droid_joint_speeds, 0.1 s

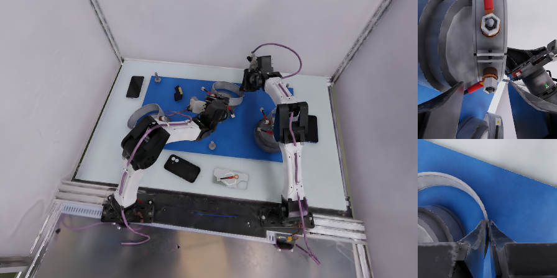R joints 7 145 124 -27 -21 6, 601 -155 60, 58 44 -69, 29 -90 -33, 5. L joints -45 125 79 17 -32 -96, 467 -63 104, 91 -14 -40, 36 -23 90, 57. Camera -149 -25 937, 47 3 -88, 3 -100 -1

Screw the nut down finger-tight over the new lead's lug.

[0.00, 0.00, 0.00, 0.00, 0.00, 0.00, 1.00, 0.00, -0.01, -0.01, 0.01, 0.00, 0.00, 0.34]
